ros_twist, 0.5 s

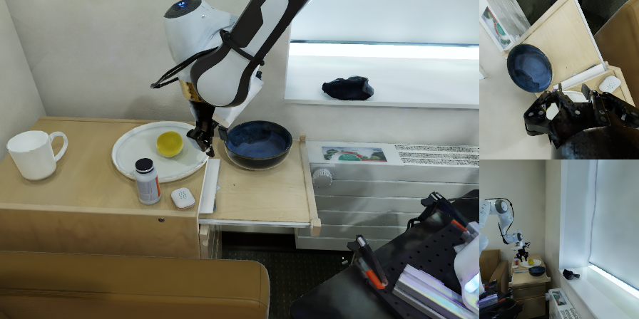R 555 238 294, 6 -20 -98, -39 90 -21, 50. Camera -71 564 829, 66 -41 -64, -53 -85 0

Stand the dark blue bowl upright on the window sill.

twist: {linear: {x: -0.004, y: -0.068, z: -0.024}, angular: {x: -0.08, y: -0.03, z: 0.10}}
gripper: {position: 0.050}
